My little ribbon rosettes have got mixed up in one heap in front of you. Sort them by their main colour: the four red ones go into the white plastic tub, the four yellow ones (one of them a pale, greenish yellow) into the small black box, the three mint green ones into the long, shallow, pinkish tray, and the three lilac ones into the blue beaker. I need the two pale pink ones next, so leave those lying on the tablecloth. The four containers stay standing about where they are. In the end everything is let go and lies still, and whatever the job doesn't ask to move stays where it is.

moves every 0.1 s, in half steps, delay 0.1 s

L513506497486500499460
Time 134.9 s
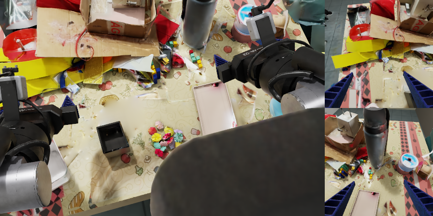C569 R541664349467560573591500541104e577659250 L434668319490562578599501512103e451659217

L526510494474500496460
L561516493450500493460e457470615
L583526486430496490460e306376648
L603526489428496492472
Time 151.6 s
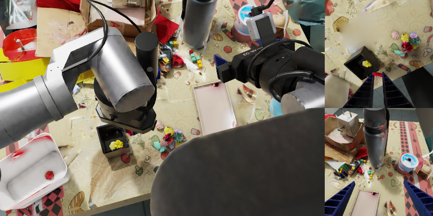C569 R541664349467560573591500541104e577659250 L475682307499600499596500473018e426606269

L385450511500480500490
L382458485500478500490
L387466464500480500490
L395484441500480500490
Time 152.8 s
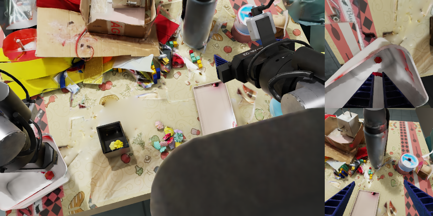C569 R541664349467560573591500541104e577659250 L431695285500600500600500502018e399601236

L499536496
L500518500
L500508498
hold
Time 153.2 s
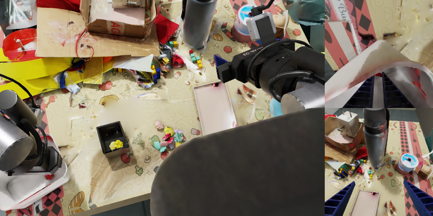C569 R541664349467560573591500541104e577659250 L430699285500600499600500502018e400604236

hold
L500500498500500500514
L500500498500500500507
L502478500500500500505
L502456500
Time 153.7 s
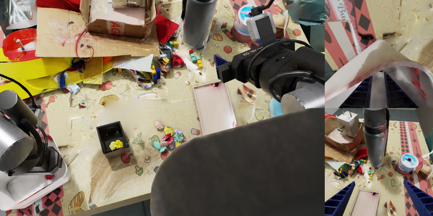C569 R541664349467560573591500541104e577659250 L431697284500600499600500502025e400602236

L512414509502498500500
L522384511502494500500
L551380526502490500500
L573394531502488500500
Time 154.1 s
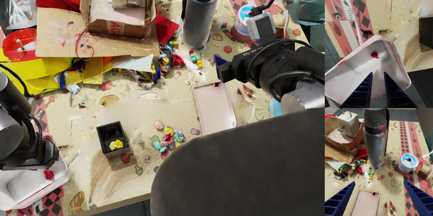C569 R541664349467560573591500541104e577659250 L436679286500600498600501508025e401597240

L604432538502484500505e536510576
L620462542502480500505e553524592
L630496542502480498500
L622516542502478500500
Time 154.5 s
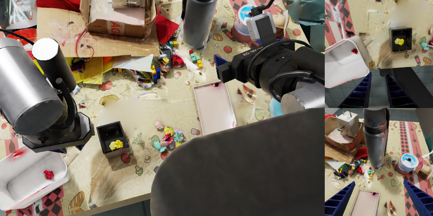C569 R541664349467560573591500541104e577659250 L459670294500600500597500523029e410600255

L619538537500478502500
L615548537500478500500
L611560534500478500500
L607566535500478500500e599532551
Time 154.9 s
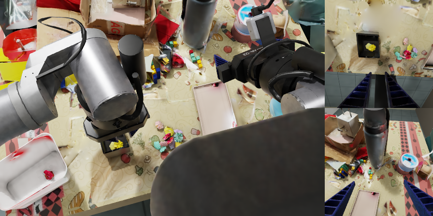C569 R541664349467560573591500541104e577659250 L484680301500600500592500539029e428607269

L596570530498482502500e594530538
L580570528500484502500
L551554520500488500500
L526540510500494500500
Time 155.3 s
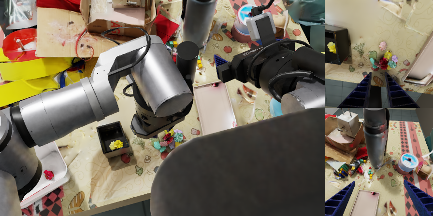C569 R541664349467560573591500541104e577659250 L501693307501600499587500549029e443613275

L507522504
L504508499
hold
hold
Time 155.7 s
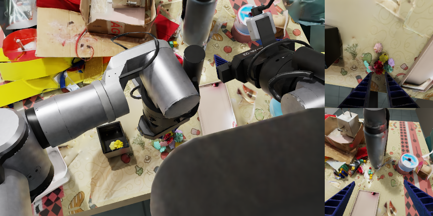C569 R541664349467560573591500541104e577659250 L502696307500600500587500550029e447616276

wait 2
L502518498
L502536498
L499538496
L498528498
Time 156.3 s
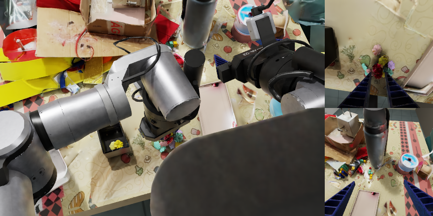C569 R541664349467560573591500541104e577659250 L502701307500600500587500550029e448617275

L498518500
L498514500
L498506500500500500470
L500502498500500500470
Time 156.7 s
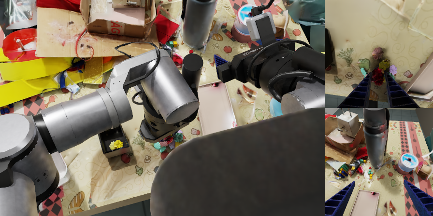C569 R541664349467560573591500541104e577659250 L502704307500600500587500550017e448619275

L500500498500500500483
L500502500500500502483
L498502500498500502483
L498482500
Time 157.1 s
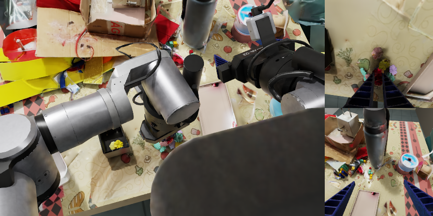C569 R541664349467560573591500541104e577659250 L502704307500600499587500550017e448618275

L498462500
L501448504
L502446502
L502466502
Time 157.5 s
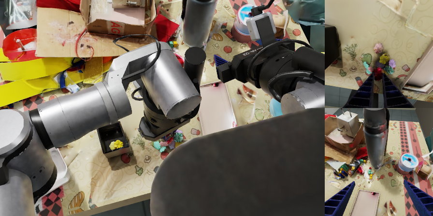C569 R541664349467560573591500541104e577659250 L502694307500600499587501550017e447616276

L502488502
hold
hold
L480488508
L463478516
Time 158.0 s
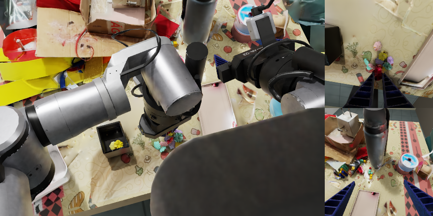C569 R541664349467560573591500541104e577659250 L501693307500600498587501549017e445613276

L428460529
L403446531
L383438529
L385438517
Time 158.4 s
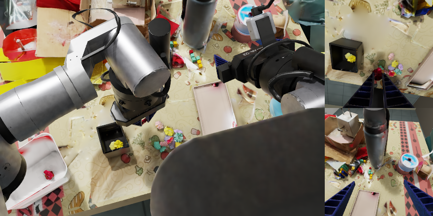C569 R541664349467560573591500541104e577659250 L482684313500600498587501549017e433607272

L381442501
L380448487
L381460465
L383468448
